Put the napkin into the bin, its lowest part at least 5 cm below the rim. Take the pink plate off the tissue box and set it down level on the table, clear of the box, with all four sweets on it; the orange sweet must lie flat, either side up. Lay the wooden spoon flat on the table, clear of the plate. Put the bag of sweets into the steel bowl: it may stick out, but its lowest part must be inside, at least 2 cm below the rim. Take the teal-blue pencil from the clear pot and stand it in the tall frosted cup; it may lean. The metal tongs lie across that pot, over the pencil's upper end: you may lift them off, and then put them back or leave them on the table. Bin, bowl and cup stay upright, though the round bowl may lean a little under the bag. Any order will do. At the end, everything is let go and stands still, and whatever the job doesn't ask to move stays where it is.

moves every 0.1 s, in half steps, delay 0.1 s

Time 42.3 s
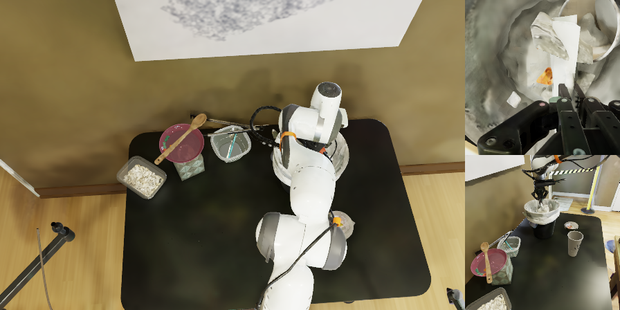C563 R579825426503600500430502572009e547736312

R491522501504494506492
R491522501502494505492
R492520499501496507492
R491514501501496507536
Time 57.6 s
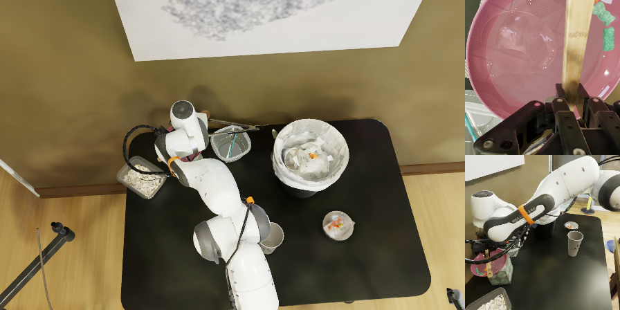C563 R457850454490596528425475561016e506764326

R564468423497500501490
R565488410497500501490
R563494405497500501490
R563496403499502502490
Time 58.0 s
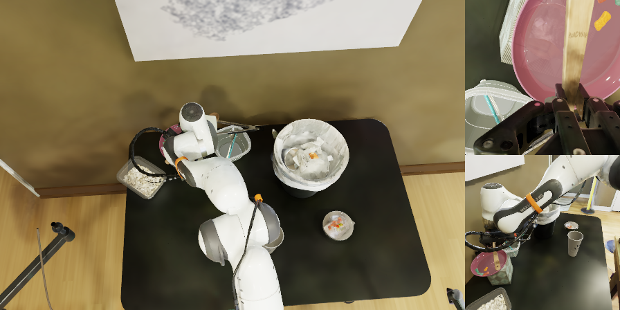C563 R465849446491596527426476563016e510752322

R546490424
R545492426
R545498426501502503490
R549504421
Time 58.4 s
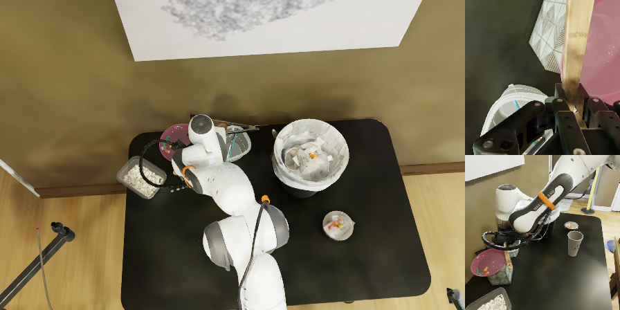C563 R473852436492596526427477564016e514742317

R537498440
R536504442503502503490
R536508442503504503490
R538518436
